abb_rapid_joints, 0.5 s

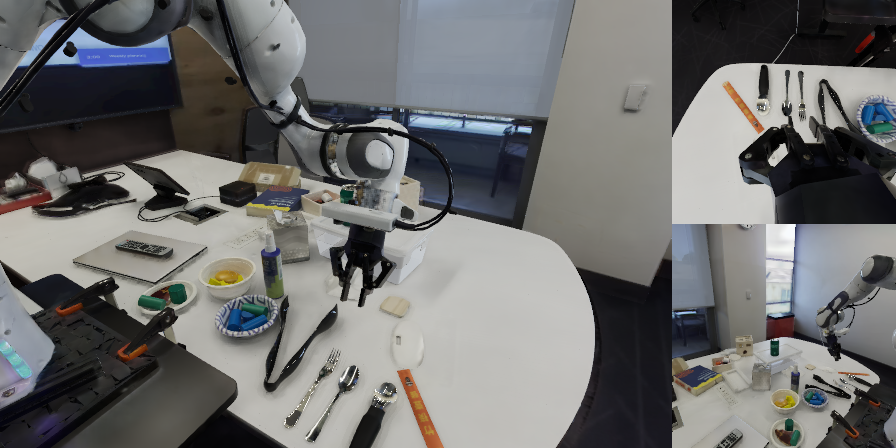R joints -45 46 14 -94 -28 113 -19, 445 -360 167, -47 -2 -88, -5 100 0, 34. Camera -72 -651 614, 76 48 -43, 53 -85 -2
MoveAbsJ [-44.9,46.3,14.1,-94.4,-28.5,113.2,-19.4], vmax, fine, tool0;
g_MoveTo 34.1;

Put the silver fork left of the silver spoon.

MoveAbsJ [-44.9,46.0,14.0,-94.9,-28.5,113.4,-19.4], vmax, fine, tool0;
g_MoveTo 33.7;
